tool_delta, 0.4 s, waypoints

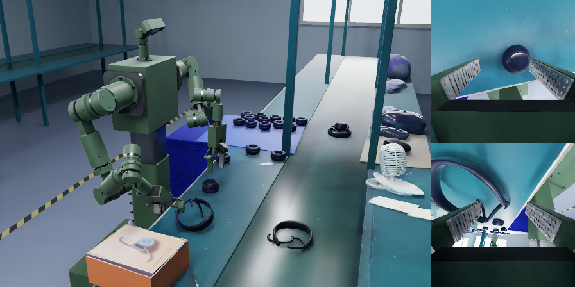R -163 806 1472, 31 69 66, -94 12 32, 80. L 1 785 1789, -3 100 -8, -51 -9 -85, 85. Camera 866, 0 34 94, 100 0 0

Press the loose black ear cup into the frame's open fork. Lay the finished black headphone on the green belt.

R500500500500500500499 L490530498494501500500
